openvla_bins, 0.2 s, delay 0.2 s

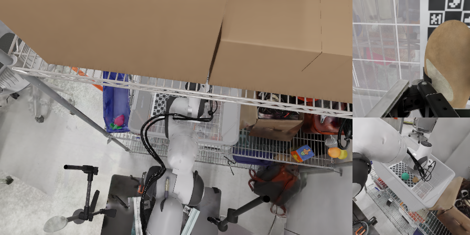R 122 -92 1353, 14 14 98, -98 -9 16, 45. Camera 1328, 0 -29 -96

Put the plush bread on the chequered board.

128 130 134 128 128 128 15
